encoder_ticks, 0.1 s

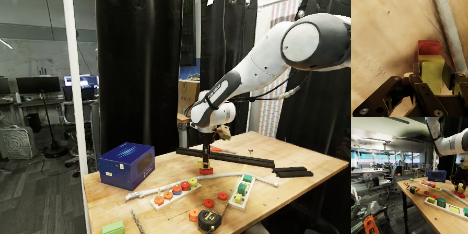R joints -17 28 1 -107 1 135 -52, 614 -181 46, 0 0 -100, -56 83 0, 32. Camera 134 472 482, 70 -67 -25, -70 -72 -2
1851,2364,2058,832,2060,3585,1461,32

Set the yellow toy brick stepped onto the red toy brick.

1851,2361,2058,826,2060,3589,1461,0
